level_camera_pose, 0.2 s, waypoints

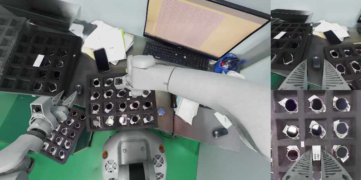R 24 678 191, -2 100 0, -5 -1 100, 26. L -310 601 161, 2 64 77, 100 0 -2, 52. Base. Head -16 52. Camera 705, 5 95 30, 100 -5 0
R506669298498600500495499600026 L422650290502564577600500498052 B500500500 E500500

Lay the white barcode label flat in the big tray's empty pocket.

R506669298498600500495500600029 L422650290502564577600500498054 E500499
